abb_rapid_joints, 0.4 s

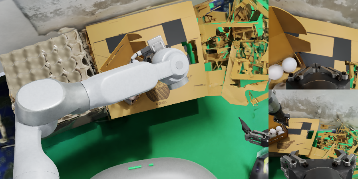R joints -111 78 72 136 15 -36 -41, 298 -336 381, 78 21 -60, 25 -97 -1, 97. L joints -9 -86 71 -69 -140 -10 -66, 557 -87 231, 43 4 -90, 32 -94 11, 0. Camera 153 32 1382, 25 -3 -97, -12 -99 0
T_ROB_R: MoveAbsJ [-110.7,77.9,72.3,136.0,15.0,-35.7,-41.4], vmax, fine, tool0;
T_ROB_R: g_MoveTo 96.6;
T_ROB_L: MoveAbsJ [-8.6,-85.9,71.3,-69.2,-140.1,-10.3,-66.5], vmax, fine, tool0;
T_ROB_L: g_MoveTo 0.0;

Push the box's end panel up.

T_ROB_L: MoveAbsJ [-8.2,-85.9,71.4,-68.7,-139.8,-10.2,-66.2], vmax, fine, tool0;
